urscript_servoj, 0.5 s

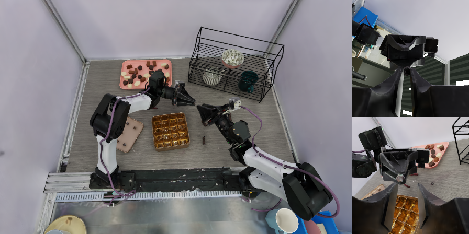R joints 33 61 14 55 1 29, 284 -101 221, 84 53 14, 52 -70 -49, 31. L joints -29 118 71 33 73 -111, 314 -58 210, -20 -98 -7, 54 -17 82, 12. Camera -133 0 939, 45 2 -89, 2 -100 -1
servoj([0.5734, 1.0590, 0.2453, 0.9518, 0.0152, 0.5092]) # right
rq_move(165) # right
servoj([-0.4980, 2.0664, 1.2432, 0.5819, 1.2761, -1.9396]) # left
rq_move(221) # left

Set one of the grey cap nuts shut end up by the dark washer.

servoj([0.5782, 1.0531, 0.2657, 0.9807, 0.0084, 0.5189]) # right
rq_move(168) # right
servoj([-0.5063, 2.0696, 1.2734, 0.6052, 1.2863, -1.9750]) # left
rq_move(255) # left
